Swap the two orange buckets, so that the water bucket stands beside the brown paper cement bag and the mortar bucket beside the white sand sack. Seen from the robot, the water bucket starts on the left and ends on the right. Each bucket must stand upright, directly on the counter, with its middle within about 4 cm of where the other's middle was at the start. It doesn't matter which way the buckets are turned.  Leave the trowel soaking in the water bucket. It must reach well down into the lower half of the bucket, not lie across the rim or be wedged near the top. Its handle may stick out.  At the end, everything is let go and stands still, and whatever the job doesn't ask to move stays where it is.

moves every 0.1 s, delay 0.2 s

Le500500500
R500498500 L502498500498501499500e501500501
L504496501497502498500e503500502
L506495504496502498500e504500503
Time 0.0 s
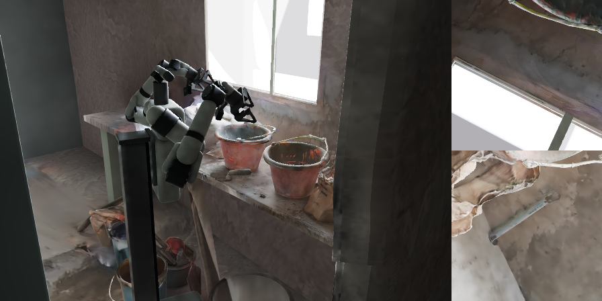C520 R524603619570563535494457590090e459633548 L478600732576560525442545568089e383634738

L507492505495502496500e505500504
L508490506493502495500e506500505
L510489508492502495500e507500506
L511487510491502494500e508499506
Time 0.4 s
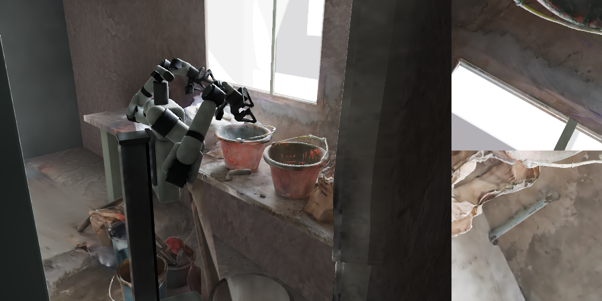C520 R524603619570563535494457590090e459633548 L480599734577560520444549567089e384634739

L513486511490502494500e509499507
L514485512489503493500e511499508
L515483513489503493500e512498508
L516482514488503492500e512498508
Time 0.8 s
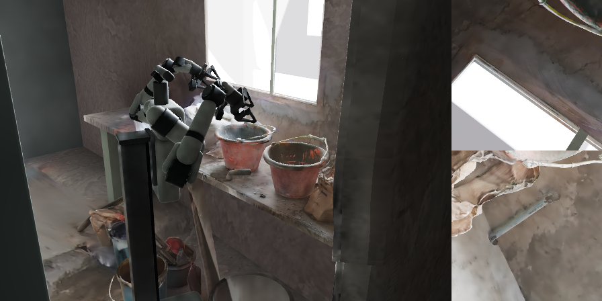C520 R524603619570563535494457590090e459633548 L485596737581557511449560562089e387633742

L518482515488503492500e513497509
L519483516487503493500e514497509
L520482516486503493500e515496509
L522482516486503492500e515495509
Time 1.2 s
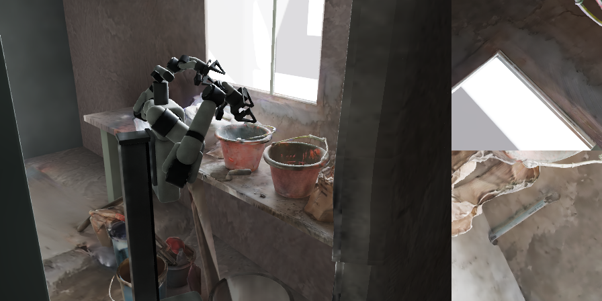C520 R524603619570563535494457590090e459633548 L492591743586552498457574552089e392632745

L523483516486502492500e516495508
L525484515486502493500e517494508
L526485514486503493500e517492509
L527486514486503494500e517491508
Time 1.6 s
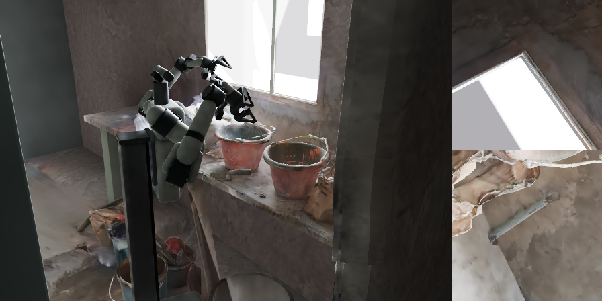C520 R524603619570563535494457590090e459633548 L503586750589542484466587536089e399630749

L528488513486502495500e518490508
L530490511486502495500e518490507
L531491509487502495500e518489506
L532494508488501496500e518487505
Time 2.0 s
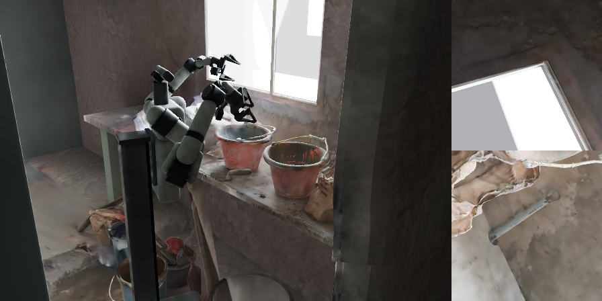C520 R524603619570563535494457590090e459633548 L513584754590534474471593521089e405627752

L532496505488501497500e517486505
L532499503489500498500e517485504
L532502501490500499500e516485503
L532504498491500500500e516483502
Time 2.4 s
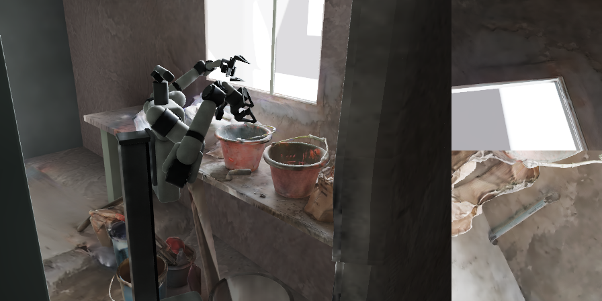C520 R524603619570563535494457590090e459633548 L526585757590527466473596505089e412622754

L531507497492500501500e515483501
L529509495493499501500e514483500
L527511494494498501500e512482499
L525515492496498502500e511482498
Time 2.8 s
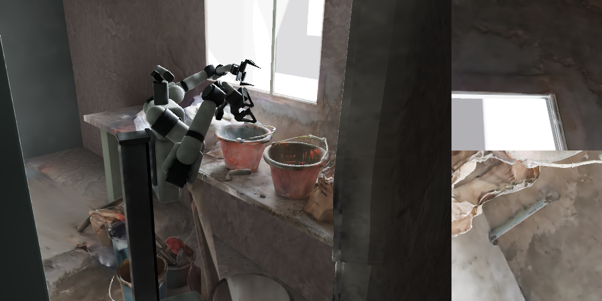C520 R524603619570563535494457590090e459633548 L539591756589526463470595493089e417616755

L522518492497498503500e511482497
L519518492498498503500e510482497
L516520492499498503500e509481496
L514522493500497503500e508481495
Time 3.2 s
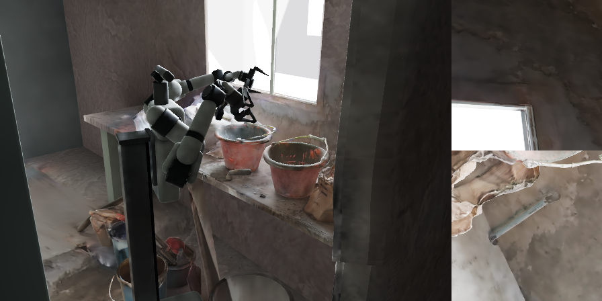C520 R524603619570563535494457590090e459633548 L549603752588529463463592486089e422608754

L511522494502497503500e506482495
L507522496503497504500e505483495
L504522498503497504500e504483494
L502523500504497503500e503483494
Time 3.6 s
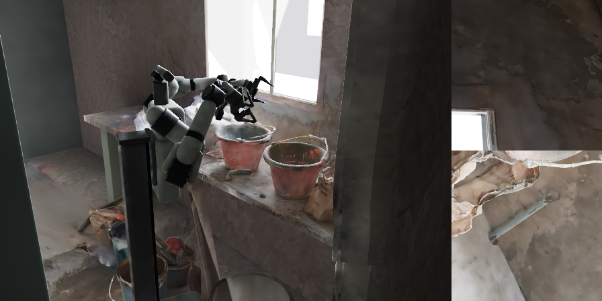C520 R524603619570563535494457590090e459633548 L553613749587535465458590486089e424602752

L499523501505497503500e502484494
L497521503506496503500e501485494
L495519505506496503500e500485494
L494518507506497502500e500487494
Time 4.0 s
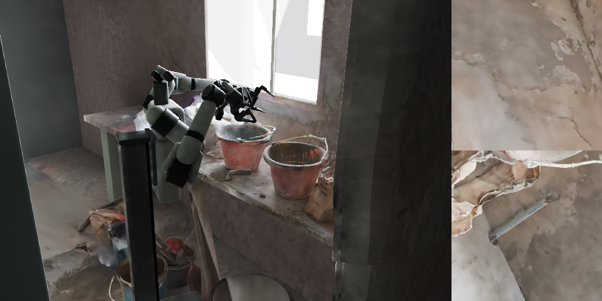C520 R524603619570563535494457590090e459633548 L552627749585545472451587489089e425596750

L493517508506497502500e500488494
L492515509506497502500e499489494
L491513509506498502500e499489495
L492510510506498501500e499490495
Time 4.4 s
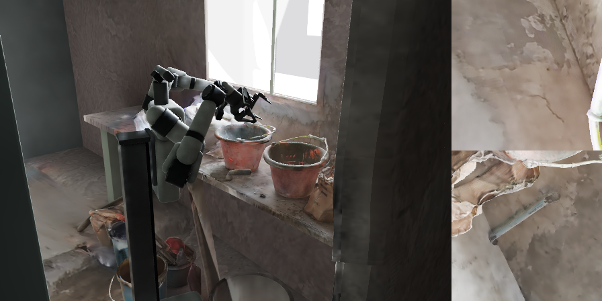C520 R524603619570563535494457590090e459633548 L549637751583551479447584494089e425591748

L492508509505498501500e499492495
L493507508505498501500e499493496
L494505508504499500500e499494497
L495504507503499500500e500496497
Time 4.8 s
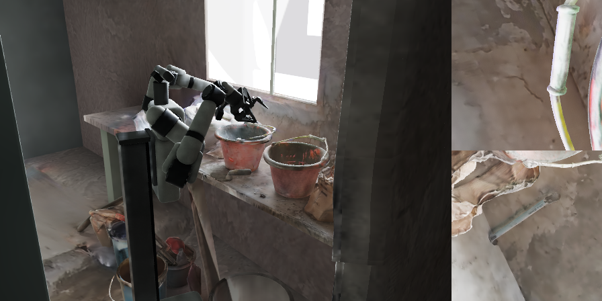C520 R524603619570563535494457590090e459633548 L545641754582555484444583498089e424588746

L497503505503499500500e500497498
L499500501e500498499
Le500499499
hold
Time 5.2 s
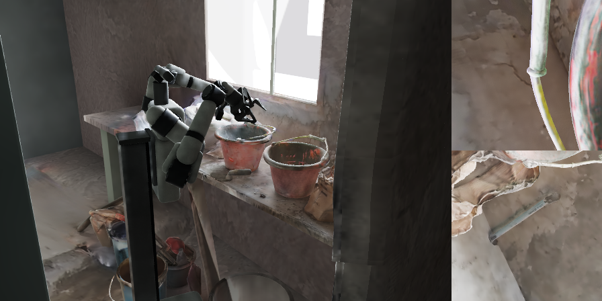C520 R524603619570563535494457590090e459633548 L543643757581557487443582500089e424587745

hold
hold
hold
hold
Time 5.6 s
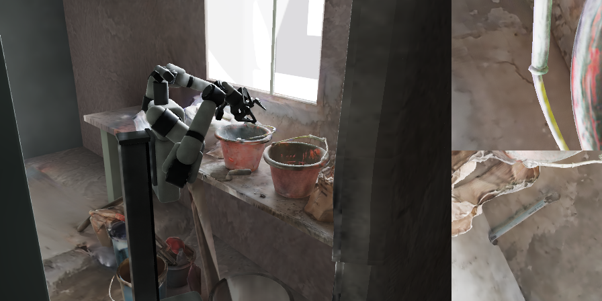C520 R524603619570563535494457590090e459633548 L543643757582556487443582500089e424586745

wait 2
R501499500e500500500
R503498499502500500500e501500500
R506496498504500501500e502501500
R510493496507501501500e504502501
R513489494508502501500e506502501
R516487492510502501500e507503501
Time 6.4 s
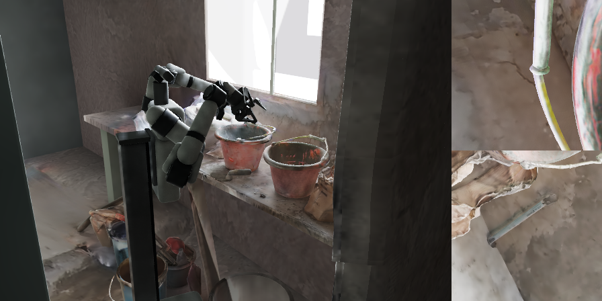C520 R525602619568563537494454589090e460634549 L543643757582556488443582500089e424586745

R519485490513502501500e508504502
R522485489514503502500e508505502
R524484488515503502500e510504502
R527483488517503503500e512504503
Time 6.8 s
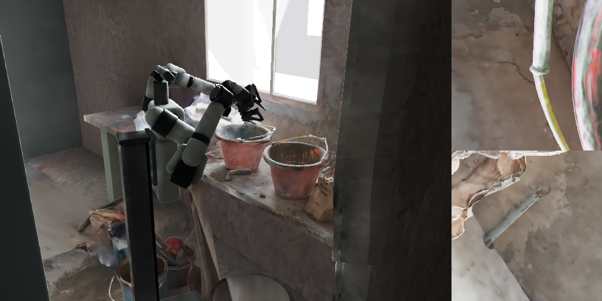C520 R531599617567560544498443582090e462635549 L543643757582556488443582500089e424586745

R529483487518503503500e513505504
R531483486518503503500e514504504
R533484486519503503500e515504505
R536486487520503504500e517504506
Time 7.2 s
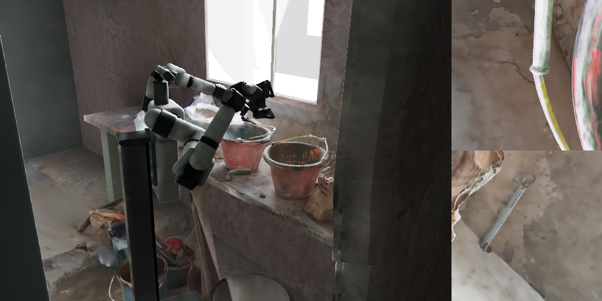C520 R543594613565553554504426567090e467636550 L543643757582556488443582500089e424586745

R538488489520502504500e518504507
R539490491520502504500e520503508
R540492493519502505500e520502509
R541495498518502506500e522501510
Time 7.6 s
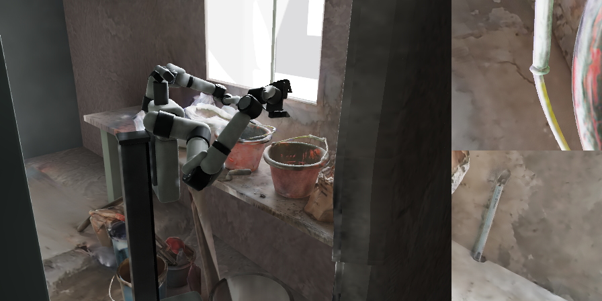C520 R560591609563541566513410542090e475638553 L543643757582556488443582500089e424586745

R542497503518502506500e523500511
R541499509517501506500e523499512
R541502514516501506500e523497513
R540504520514501507500e524495515
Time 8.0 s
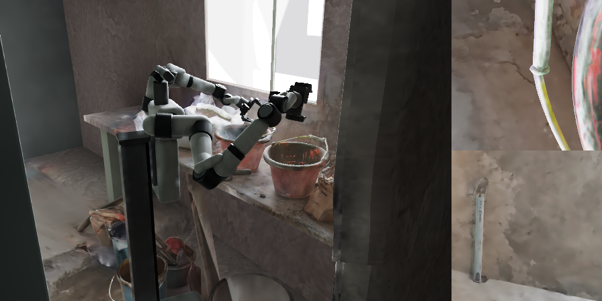C520 R575592611560532573523405523090e483638557 L543643757582556488443582501089e424586745

R538507527512500507500e524493516
R535508533510499507500e524491517
R531510539508499507500e523490518
R527511544506499507500e522489519
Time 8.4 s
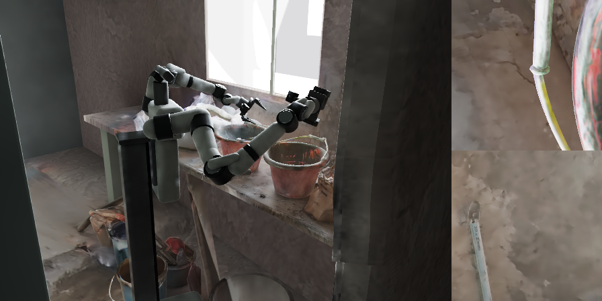C520 R592598623556526579536407505090e493635563 L543643757582556488443582501089e424586745

R523512548504499506500e521487519
R518513551502499505500e520485519
R513514553500498504500e518484520
R509514554498498503500e517483520
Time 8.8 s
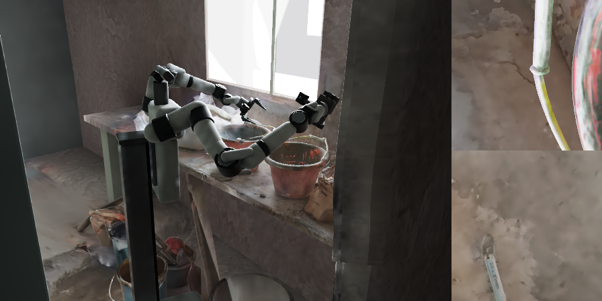C520 R600605640552528581545411502090e500632570 L543643757582556488443582501089e424586745

R505516553497499503500e515482520
R501516551495498502500e513481519
R498517548494498500500e512481519
R497516543493499499500e510481518
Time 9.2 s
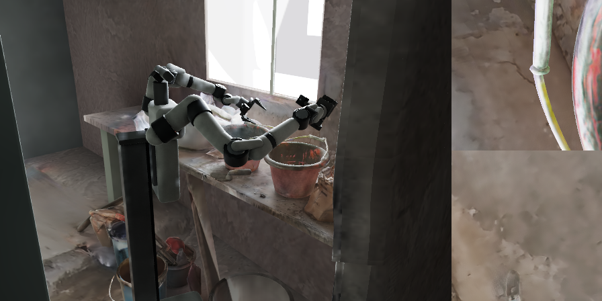C520 R602615662547535581551414507090e506625577 L543643757582556488443582501089e424586745

R493516540492499498500e508481517
R493516535491499497500e507482516
R493516530491499496500e505482515
R494516525492499496500e504483514
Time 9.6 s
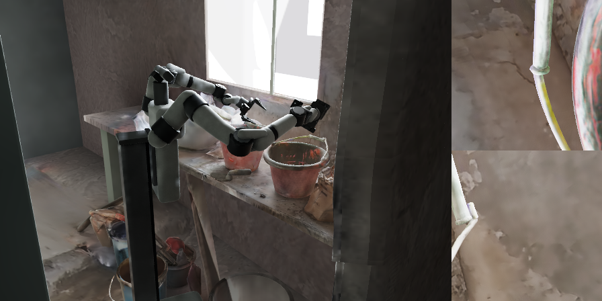C520 R599626681544545577550416520090e510617585 L543643757582556488443582501089e424586745

R494514521492499495500e503484513
R495511516492500495500e502486511
R496509514493500495500e502487510
R497508511494499495500e501488509
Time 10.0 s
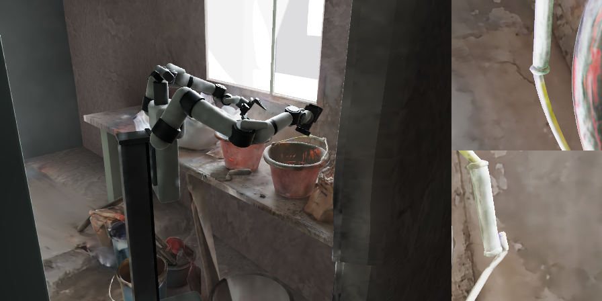C520 R596634689545552572546417532090e511611590 L543643757582556488443582501089e424586745

R498507507494500496500e501490508
R499505505495500496500e500492506
R500502504497500497500e500494505
R500501502e500497503
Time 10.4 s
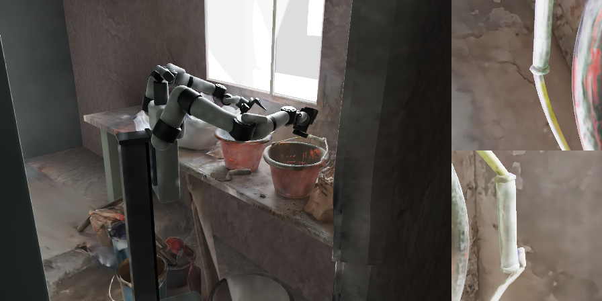C520 R594638693547556569542418538090e511608592 L543643757582556488443582501089e424586745

Re500499501
hold
hold
hold
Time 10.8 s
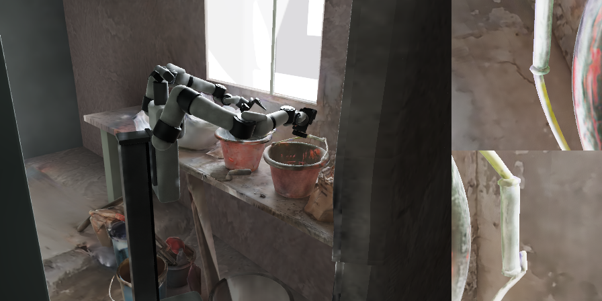C520 R594639693548556568540418540090e511607593 L543643757582556488443582501089e424586745

hold
R504505505500500499460 L500500500500500500460
R507510509500500499460 L500500500500500500460
R510517514500499500465 L505505495500502500466
R511522518500499500485 L511509489500503500486
R512524519 L518514482499505500500
